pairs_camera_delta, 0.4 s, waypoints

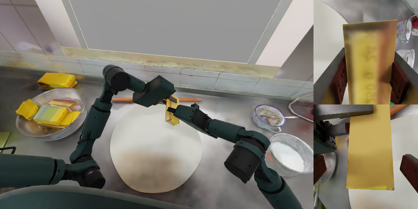R 79 38 573, -53 -16 83, 72 44 54, 73. L 60 -10 632, 71 30 63, 70 -37 -61, 28. Base. Head 10 50. Camera 648, -1 -64 -77

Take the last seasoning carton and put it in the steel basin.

R: position x=+133 y=-3 z=-15 rotation rx=-11.0 ry=+9.5 rz=+14.1 grip=-38 | L: position x=-99 y=+1 z=-10 rotation rx=+8.3 ry=+6.8 rz=+20.2 grip=-14 | base forward=+0 left=+0 turn_left=-0.1 | head pan=-0.1 tilt=-0.1
